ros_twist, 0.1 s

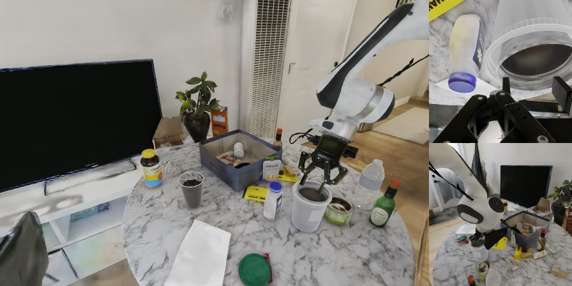R 433 30 159, 4 60 -80, -100 3 -2, 53. Camera 264 596 583, 65 -61 -46, -69 -72 -2

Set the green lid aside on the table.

twist: {linear: {x: 0.004, y: 0.152, z: -0.005}, angular: {x: -0.34, y: 0.02, z: 0.18}}
gripper: {position: 0.053}
